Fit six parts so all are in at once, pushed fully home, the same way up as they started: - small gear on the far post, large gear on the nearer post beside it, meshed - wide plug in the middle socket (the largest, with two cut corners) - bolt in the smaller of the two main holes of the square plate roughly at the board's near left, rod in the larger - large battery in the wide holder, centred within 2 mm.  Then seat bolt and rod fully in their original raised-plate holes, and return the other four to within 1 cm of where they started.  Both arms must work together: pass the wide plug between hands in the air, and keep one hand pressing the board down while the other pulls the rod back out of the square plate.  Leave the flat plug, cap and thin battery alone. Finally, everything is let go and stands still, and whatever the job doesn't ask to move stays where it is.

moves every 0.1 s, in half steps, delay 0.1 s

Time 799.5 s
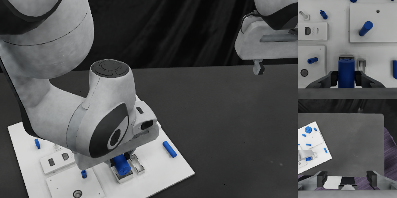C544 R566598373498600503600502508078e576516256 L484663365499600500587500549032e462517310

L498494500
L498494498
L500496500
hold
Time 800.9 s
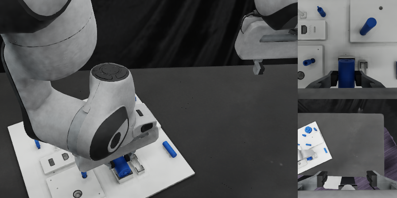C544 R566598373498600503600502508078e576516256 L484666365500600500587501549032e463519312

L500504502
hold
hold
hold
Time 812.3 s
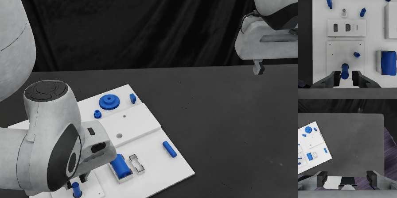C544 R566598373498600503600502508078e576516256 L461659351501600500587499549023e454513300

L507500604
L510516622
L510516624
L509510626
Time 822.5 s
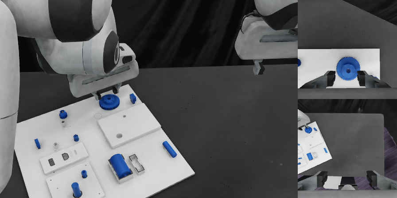C544 R566598373498600503600502508078e576516256 L471666425500600500587500549043e465538337

L502502502
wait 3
L498504498
L498510498
L498516500
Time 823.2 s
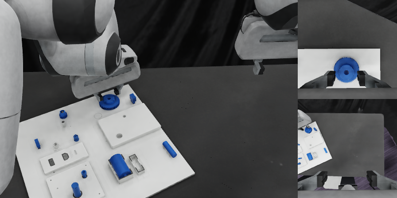C544 R566598373498600503600502508078e576516256 L472667425500600500587500549043e465539338

L500518502
L503514504
L503512504
L500506502500500500495
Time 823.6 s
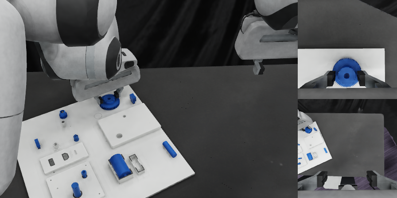C544 R566598373498600503600502508078e576516256 L472670425500600500587500549043e466541339

L500504502500500500495
L500500502500500500490
L500500500500500500490
L500500500500500500495
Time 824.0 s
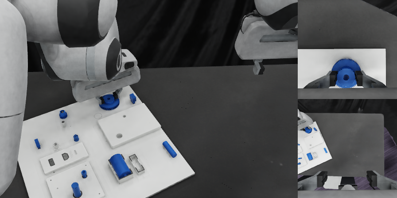C544 R566598373498600503600502508078e576516256 L472670425500600500587501549033e466541339

L500500500500500500490
L500500500500500500495
L500500500500500500495
L500500500500500500495
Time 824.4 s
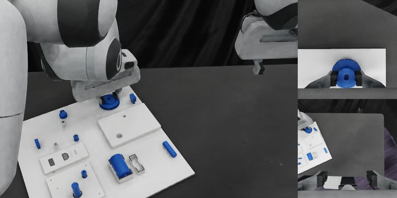C544 R566598373498600503600502508078e576516256 L472670425500600500587501549033e466541339

L500500500500500500505
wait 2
R491508506502498500495 L500488500
R480516514502498502495 L498474498
R460532526504496501495 L476464482
R450542536505494503490 L455464465
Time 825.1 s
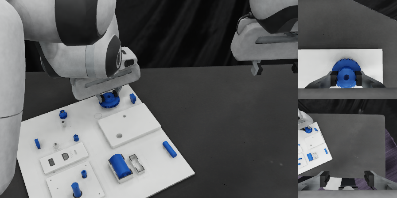C544 R562601376498600505600502510070e576515260 L471666425500600500587500549033e464538337

R433556547509490503490 L429476444
R426564552513488504490 L419482435
R415570560515486505490 L414486428
R413572561516486507490 L416486432
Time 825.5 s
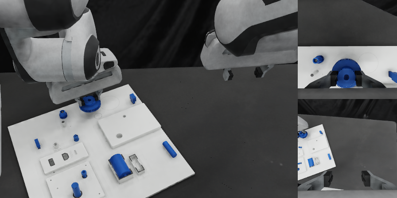C544 R550612384495599512598503518052e575511274 L457663414499600499587501549033e459531331

R412572563518484507490 L431492444
R414572562517482505490 L442498452
R413572561517482505490 L466512472
R414570562518482507496 L481518483
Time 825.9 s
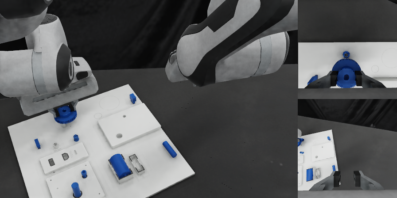C544 R529628398488596524595504532027e567511301 L442662402499600499587501549033e453526326

R414572564520482507500 L495514497
R414572562520482507494 L500506500
R414572562517484505509
R414572562515484505500
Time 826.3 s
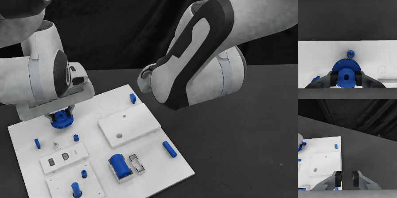C544 R511643410480592535589503545021e557520325 L441664402499600500587501549033e453527327

R418568562515486503500
R419566559513488504500
R436558548511490502500
R444550541509492503500
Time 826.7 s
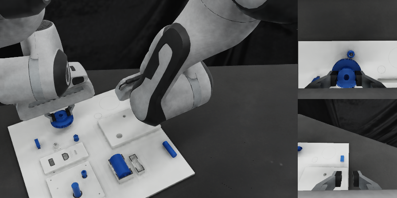C544 R495657420474588540585501553021e546533340 L441664402500600500587501549033e453527327

R470538528504496501500
R481532516
R493516505
R496504503
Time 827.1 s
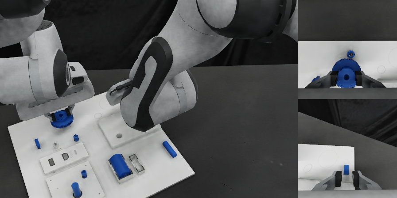C544 R491663424473587541584500555021e542540345 L441664402500600500587500549033e453526327

hold
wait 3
L502502502500502500500
L502504502500506500500
R500506498502506500500 L500510502
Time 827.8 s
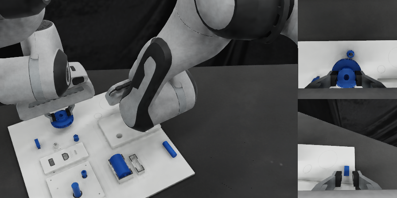C544 R490663424473587542584500555021e541541345 L442664402500600500588500547033e453527327

R497512496502510500500 L498514502
R495520497502508500500 L498516502
R498524498 L501514504
R505522505 L501512504
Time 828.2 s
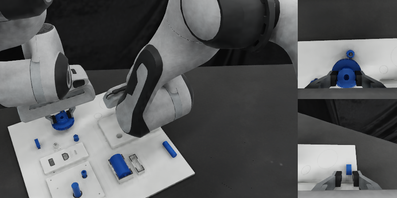C544 R490666424475587543586500550021e537543345 L442666402500600500589500546033e453528329

R503522504 L498514502
R498518500 L500514502
R498514502 L498512502
R498506502500498500495 L500506502
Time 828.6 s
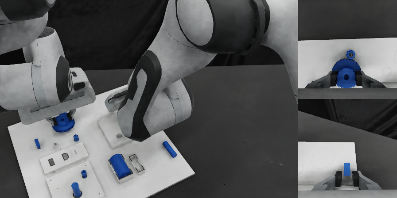C544 R490670424475586544586500550021e536545346 L442669402500600500589500546033e453529330

R498502502500498500495 L500504502
R500502500500500500495 L500502502
R500502500500500500494
R500502500500500500493
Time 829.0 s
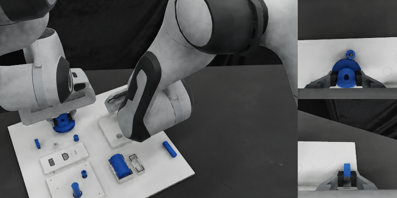C544 R490670424475586544586499551012e536546346 L442669402500600500589500546033e453529330

R500500500500500500494
R500500500500500500495
R500500500500500500495
R500500500500500500505
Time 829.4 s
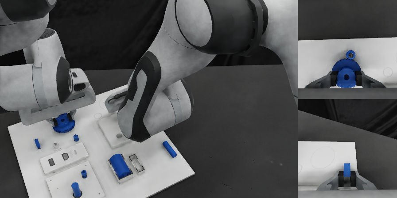C544 R490670424475586544586499551012e536546346 L442669402500600500589500546033e453529330

hold
hold
hold
L500504500
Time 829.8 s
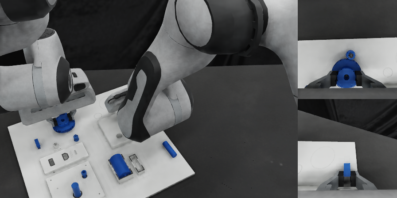C544 R490670424475586544586499551012e536546346 L442669402500600500589500546033e453530331

L500508500
L500510502
L500506502
hold
L500502500
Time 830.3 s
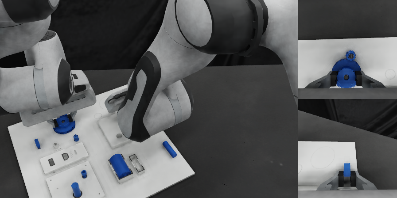C544 R490670424475586544586499551012e536546346 L442671402500600500589501546033e453530332

L500502500500500498514
L500502500500500498509
L500502500500500500506
hold
hold
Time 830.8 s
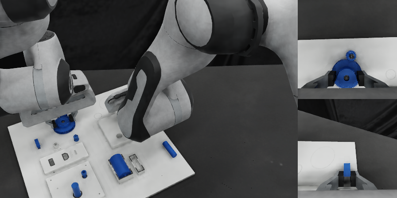C544 R490670424475586544586499551012e536546346 L442671402500600500589500546040e452531332

hold
hold
L500488498
L502474498
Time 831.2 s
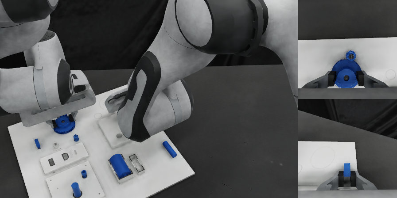C544 R490670424475586544586499551012e536546346 L441671402500600500589500546040e452530331

L511460496488494490495
L521456492477488484495
L528460497472486479495
L528468499474486480493
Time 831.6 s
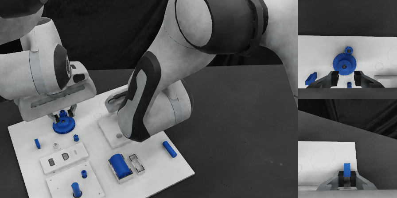C544 R490670424475586544586499551012e536546346 L445662401509599487585499553033e451527328

R500490500 L531476494474488478491
R498478498 L530476497474488480500
R487466484498496498500 L530476499474486480506
R478462469495494497500 L530476499474486480500
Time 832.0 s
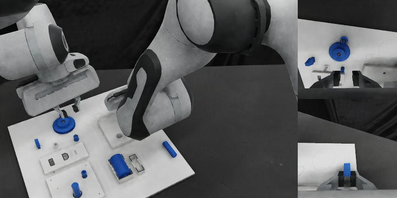C544 R489667424475587543586499552012e536543344 L451657400524592470579499561024e449528328

R462466448493490495500 L532474496474488478500
R454470437493488493500 L532472496474488478500
R446472425490484492500 L532474498479488484500
R441470421490484492500 L528478499483492487500
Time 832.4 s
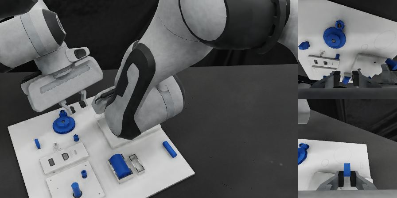C544 R479660411474590536580499560012e535537337 L457652398539581457573500568024e448530331

R446472425490484492500 L516488501493496493500
R451474432490486492500 L507496503
R462480446493492493500
R465482455495494495500
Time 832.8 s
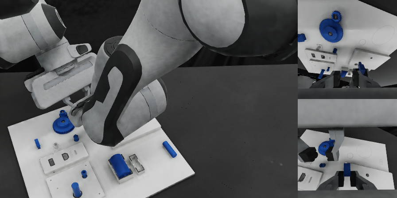C544 R468655397476593527573500568012e533531328 L459651398542579455572501569024e447530331

R478488467
R485492476498498498500
R496494491
R502496498
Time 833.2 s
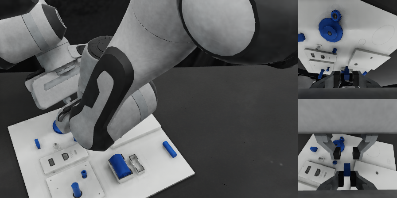C544 R464654392476594525572500570012e532530325 L459651399542579455572501570024e447530332

hold
hold
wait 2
L503502493
L508504488
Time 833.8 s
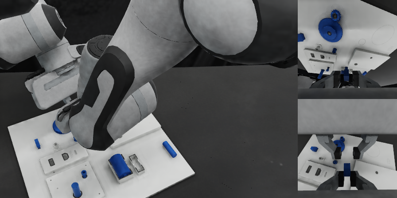C544 R464653392476594525572500570012e533529325 L459651398543579455572501570024e447530331

L512508486
L514510487
L510508490
L507506493
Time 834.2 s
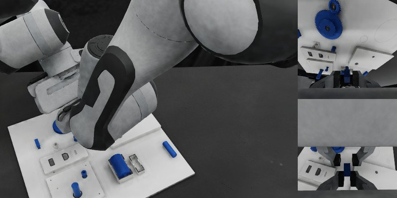C544 R464653392476594525572500570012e533529325 L462653396543579455572500570024e448530331

L502502498500500502495
L502500500500500502495
L502500500500500500490
L500500500500500500492
